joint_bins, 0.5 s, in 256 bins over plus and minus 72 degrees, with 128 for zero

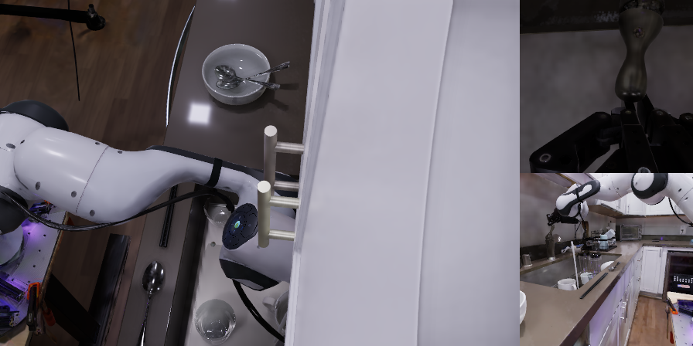R joints -12 41 1 -68 7 167 -8, 917 -178 249, 83 -12 -54, 14 99 0, 10. Camera 697 -439 1135, -6 48 -87, 99 12 0

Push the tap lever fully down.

128 125 128 122 128 131 129 30
